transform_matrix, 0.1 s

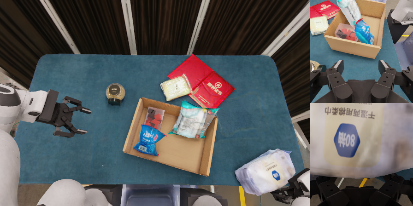R 133 -546 56, 17 11 -98, 51 -86 -1, 85. L 316 251 241, -2 -71 -70, -100 -1 5, 68. Camera 161 -11 872, 36 1 -93, 6 -100 1
right matrix: 0.840 0.515 0.169 0.133 0.504 -0.857 0.108 -0.546 0.201 -0.005 -0.980 0.056; gripper: 0.085
left matrix: 0.043 -0.999 -0.024 0.316 -0.705 -0.013 -0.709 0.251 0.708 0.048 -0.705 0.241; gripper: 0.068

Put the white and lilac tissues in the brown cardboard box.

right matrix: 0.879 0.449 0.158 0.165 0.442 -0.894 0.079 -0.522 0.177 0.000 -0.984 0.056
left matrix: 0.044 -0.999 -0.027 0.316 -0.705 -0.012 -0.709 0.251 0.708 0.050 -0.705 0.241
